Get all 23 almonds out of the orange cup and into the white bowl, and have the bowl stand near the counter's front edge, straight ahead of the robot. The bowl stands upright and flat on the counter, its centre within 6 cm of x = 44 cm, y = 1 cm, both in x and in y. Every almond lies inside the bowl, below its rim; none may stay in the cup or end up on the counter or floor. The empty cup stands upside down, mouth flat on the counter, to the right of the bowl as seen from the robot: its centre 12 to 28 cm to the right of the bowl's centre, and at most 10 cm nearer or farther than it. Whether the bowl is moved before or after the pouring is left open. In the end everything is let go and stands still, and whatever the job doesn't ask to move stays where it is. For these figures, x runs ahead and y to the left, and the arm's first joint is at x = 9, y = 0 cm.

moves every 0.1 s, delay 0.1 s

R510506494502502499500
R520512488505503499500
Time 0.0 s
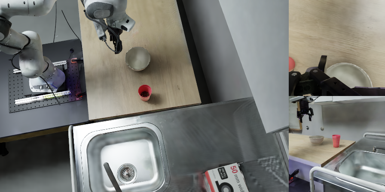C573 R464785404486596476465518592088e359696392

R531519482508505498500
R537524479510506498500
R537523480510505498500
R539523482511506498486
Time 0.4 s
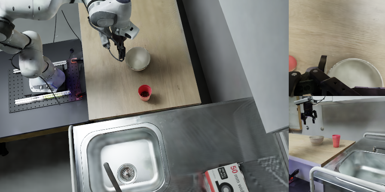C573 R470790399487598483470513595088e364696392

R541522484512506497486
R542522484512506497489
R543524484514507497473
R541525485514508497475
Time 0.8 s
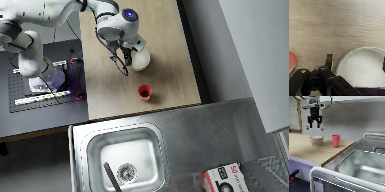C573 R479798394488599495477503597074e372697391

R537523487514508496475
R528516491509505497482
R523513494509505497492
R520511498509504497500
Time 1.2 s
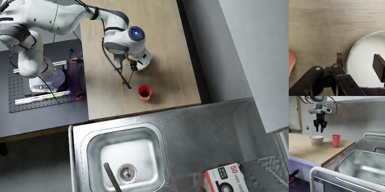C573 R487805390491599508485491599049e380699390

R519510498509504497500
R517509496508504497500
R516508496507504497500
R514507497507503497500
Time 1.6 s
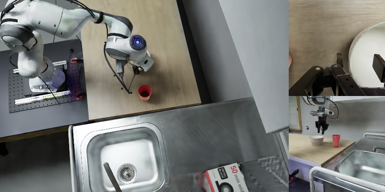C573 R491809389493598516490483598049e383700390

R513507498506503497500
R512507499506503497500
R511508499506503497500
R509506499505502497500
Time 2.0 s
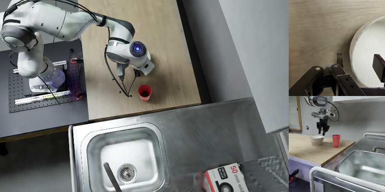C573 R493811389495597522493478597049e385700389

R507504498504501498500
R506502498502501498500
R505500498
R505499499
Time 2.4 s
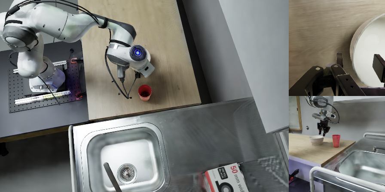C573 R493813389496597525495475597049e387701389

R505499499
R504499499
R503500499
R502500499
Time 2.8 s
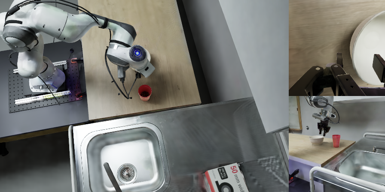C573 R494812389498597526495474597049e387701389

hold
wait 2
R501507501
R501514502
R500522504500500500491
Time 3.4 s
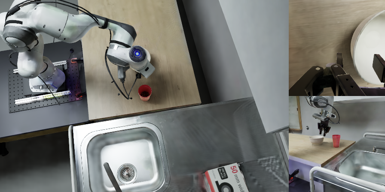C573 R495813389498597526495474596049e387701389

R499527506500500500491
R498529507500500500489
R497527509
R496522509
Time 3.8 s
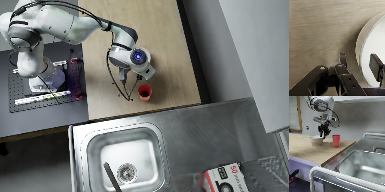C573 R496820389498597526495474596037e391702389

R496517509
R496510507500499500465
R496505506500499500465
R496502505500499500468
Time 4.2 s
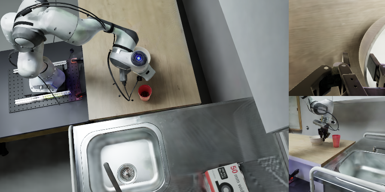C573 R496826390498597526495474596027e393704390

R496500505500500500479
R496500505500500500489
R496501504
R496495504
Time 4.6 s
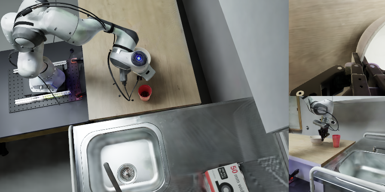C573 R496826391498597526495474596005e394704390

R496490504
R496485503
R497481501
R496477500
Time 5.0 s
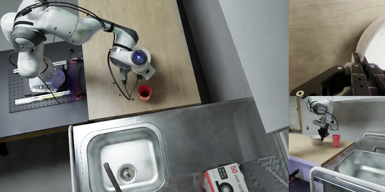C573 R496825392498597526494474596005e393703390

R495475499
R494479499
R493484499
R493488498499501503496
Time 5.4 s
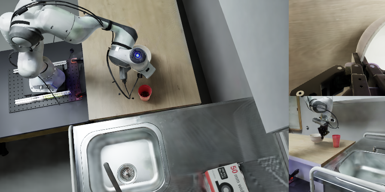C573 R497820392500596526493474596004e391702390

R493491498499501503496
R492492498499501503496
R494493497
R496494497
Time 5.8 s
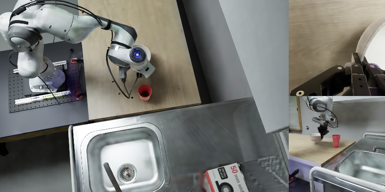C573 R495819392499596526494474596004e390702390

R498496497
R500499498
hold
R501502499
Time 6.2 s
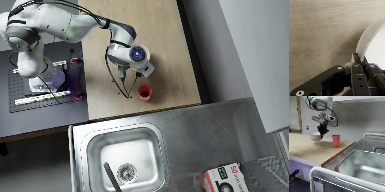C573 R495818392498597526495474596004e389702390

R501502500
R501502500
R501502500
R501502500
hold
R501502500
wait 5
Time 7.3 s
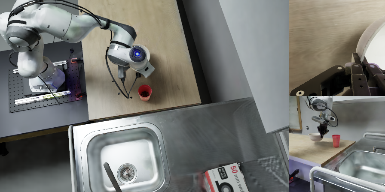C573 R494818392498597526495474596004e388702390

hold
R502499500
R488497501
R475495502
R460494503500498500496
R448492504
R444490505
R441490506
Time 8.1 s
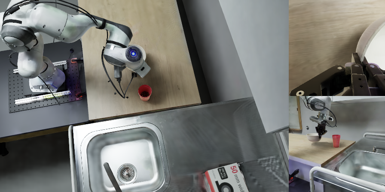C573 R485818392496597525494474596004e382700389

R440492506500498498496
R440495506500498497496
R453497504500499497496
R455501504500499496496
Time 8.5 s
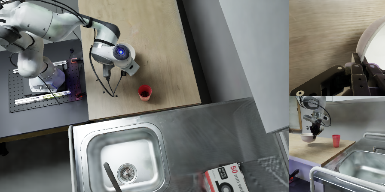C573 R470817394494596526493474596004e369697389

R456506503500499496496
R455509502499499496496
R463508501499499496496
R468508501499499496496
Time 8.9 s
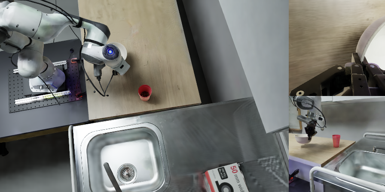C573 R459819395494596526492474596004e360696388

R474509501500499496496
R478510500500499496496
R481510499500499496496
R484508499499499496496
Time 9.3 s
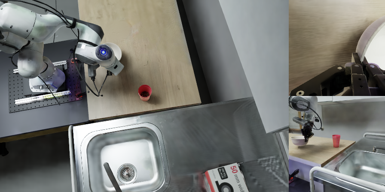C573 R453822395494596526491473596004e355696388

R488505499500499496496
R490505499500499496496
R492505498500499496496
R493507498500500496496
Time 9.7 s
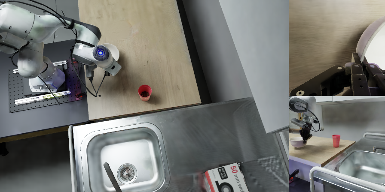C573 R450824396494596526491474596004e353697388

R493508499500500496496
R494506499500500497496
R495504499500500497540
R497502499500500497540
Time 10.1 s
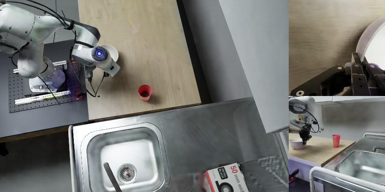C573 R449826395494597525491474596005e353697388

R497502499500500497540
R497501499500500497531
R497501499500500497522
R497501500500500497512
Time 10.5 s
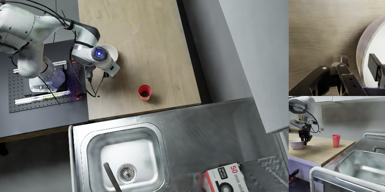C573 R449826395494597525490474596040e353697388

R497500500
hold
hold
hold
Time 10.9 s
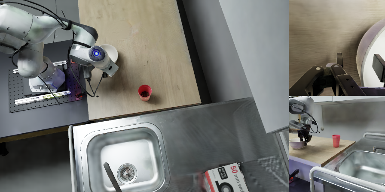C573 R448826395497597525490475596048e351697388

hold
hold
hold
hold
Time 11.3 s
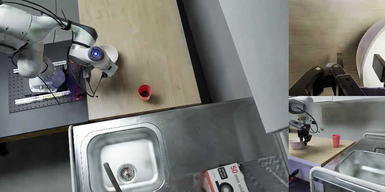C573 R448826395497597525490474596048e350697388

hold
hold
hold
hold
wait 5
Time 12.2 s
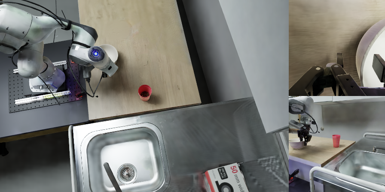C573 R448826395497597525490474596048e351697388

R502499500
R502499500
R502499500
R502499500
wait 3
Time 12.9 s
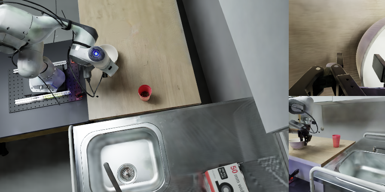C573 R448826395497597525490474596048e351697388

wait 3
R502489495501501501500
R505479491502502502500
R508468485504504506500
R509460480506507509500
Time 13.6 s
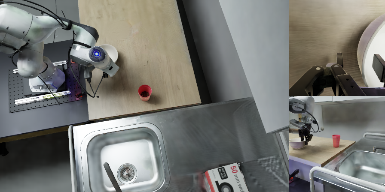C573 R450824394497597526491474596048e351697388

R513460476508511513500
R515463474510514516500
R519470473511515519500
R522475473511516521500
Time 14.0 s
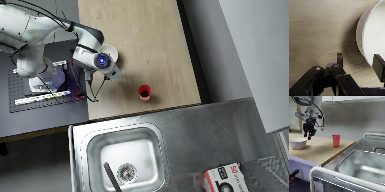C573 R454812388492593535503465594048e354697387

R526480471511516522504
R529483470512516523500
R531485468512516523511
R533486466511517523508
